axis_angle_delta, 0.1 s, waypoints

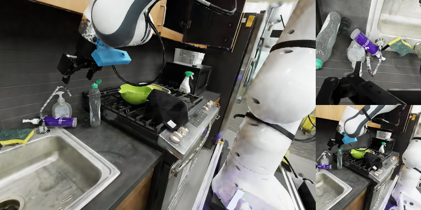R 579 121 289, 48 5 -88, -11 99 0, 88. Camera 99 422 440, 42 -83 -37, -86 -50 15

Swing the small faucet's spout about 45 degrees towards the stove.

done
